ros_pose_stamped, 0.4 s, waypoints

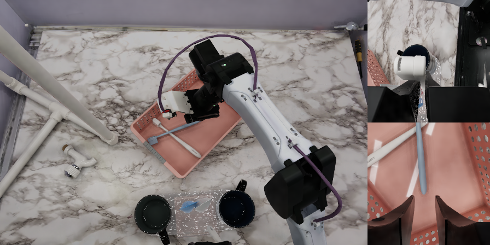R 421 -32 75, -10 44 -89, 93 36 8, 30. L 86 -87 204, 28 -86 -43, -93 -14 -33, 7. Camera 148 0 756, 34 1 -94, 2 -100 0
right_pose: {position: {x: 0.4215, y: -0.0318, z: 0.0752}, orientation: {x: -0.541, y: -0.809, z: -0.158, w: 0.166}}
right_gripper: {position: 0.0296}
left_pose: {position: {x: 0.0858, y: -0.0870, z: 0.2038}, orientation: {x: 0.578, y: -0.616, z: 0.485, w: 0.227}}
left_gripper: {position: 0.0066}

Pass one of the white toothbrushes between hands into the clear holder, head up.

right_pose: {position: {x: 0.4160, y: -0.0278, z: 0.0531}, orientation: {x: -0.533, y: -0.822, z: -0.109, w: 0.172}}
right_gripper: {position: 0.0299}
left_pose: {position: {x: 0.0908, y: -0.0807, z: 0.2066}, orientation: {x: 0.582, y: -0.613, z: 0.490, w: 0.212}}
left_gripper: {position: 0.0003}
